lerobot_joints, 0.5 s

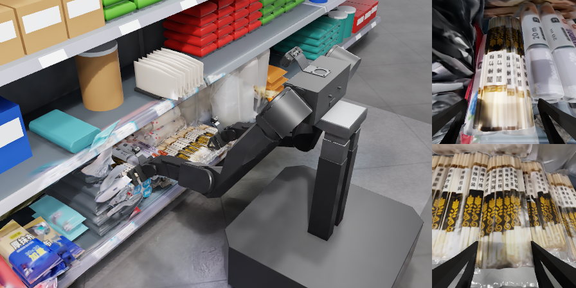R joints -17 5 18 -66 -12 -14 32, 646 -165 104, 74 0 -67, 0 -100 0, 68. L joints 34 -14 -27 46 29 8 -22, 747 245 136, 79 -1 -61, 0 -100 1, 96. Torso joints 272. Base. Camera -407 1289 1325, 48 -67 -56, -81 -58 0
{"right_j1.pos": -16.6, "right_j2.pos": 4.5, "right_j3.pos": 17.8, "right_j4.pos": -65.6, "right_j5.pos": -11.6, "right_j6.pos": -14.4, "right_j7.pos": 32.3, "right_grip.pos": 68, "left_j1.pos": 34.1, "left_j2.pos": -13.6, "left_j3.pos": -26.8, "left_j4.pos": 45.5, "left_j5.pos": 29.1, "left_j6.pos": 8.2, "left_j7.pos": -21.6, "left_grip.pos": 96, "t1.pos": 271.9, "forward.pos": 0.0, "left.pos": 0.0, "turn_left.pos": 0.0}

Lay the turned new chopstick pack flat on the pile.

{"right_j1.pos": -16.6, "right_j2.pos": 4.3, "right_j3.pos": 18.2, "right_j4.pos": -65.6, "right_j5.pos": -11.6, "right_j6.pos": -14.5, "right_j7.pos": 32.3, "right_grip.pos": 26, "left_j1.pos": 34.1, "left_j2.pos": -13.6, "left_j3.pos": -27.2, "left_j4.pos": 45.2, "left_j5.pos": 29.1, "left_j6.pos": 8.2, "left_j7.pos": -21.6, "left_grip.pos": 96, "t1.pos": 271.9, "forward.pos": -0.1, "left.pos": 0.0, "turn_left.pos": 0.0}
